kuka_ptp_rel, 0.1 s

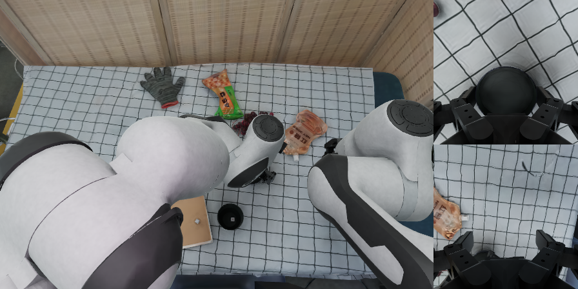R joints 6 -25 -14 -161 -8 136 42, 353 -290 193, 0 0 -100, -100 -5 0, 85. L joints -32 30 -8 -125 10 155 -56, 416 -118 15, 0 0 -100, -60 -80 0, 80. Camera 154 -18 874, 38 1 -93, 4 -100 0

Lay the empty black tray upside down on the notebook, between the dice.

R: PTP_REL {A1 1.34, A2 0.58, A3 -0.65, A4 1.18, A5 2.31, A6 -1.80, A7 -1.42}
R: GRIP(84.9)
L: PTP_REL {A1 0.27, A2 -1.32, A3 -0.34, A4 -0.45, A5 -0.38, A6 -0.89, A7 0.28}
L: GRIP(39.8)
